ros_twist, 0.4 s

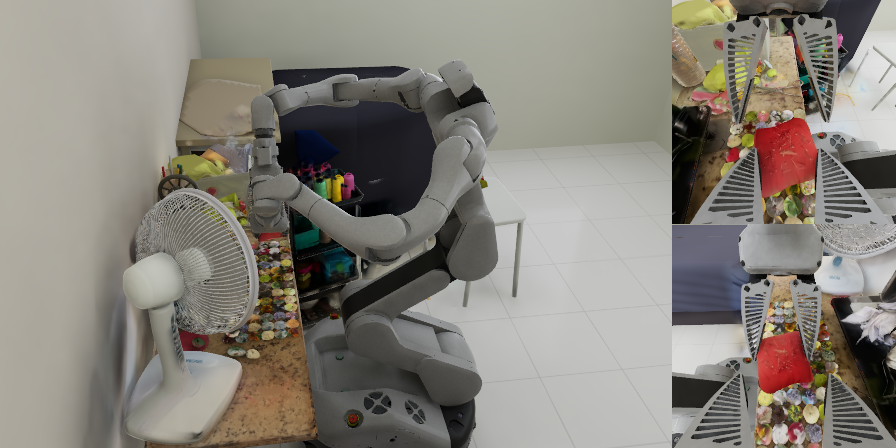R 373 -47 175, 1 62 -79, 100 -3 0, 104. L 368 8 154, -2 -61 -79, -100 4 0, 74. Base. Camera 365 1553 1238, -10 -82 -56, -99 12 0

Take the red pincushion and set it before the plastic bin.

right_twist: {linear: {x: 0.001, y: 0.037, z: -0.058}, angular: {x: 0.00, y: 0.00, z: 0.00}}
right_gripper: {position: 0.100}
left_twist: {linear: {x: 0.000, y: 0.001, z: -0.001}, angular: {x: 0.00, y: 0.00, z: 0.00}}
left_gripper: {position: 0.069}
cmd_vel: {linear: {x: 0.000, y: 0.000}, angular: {z: 0.000}}
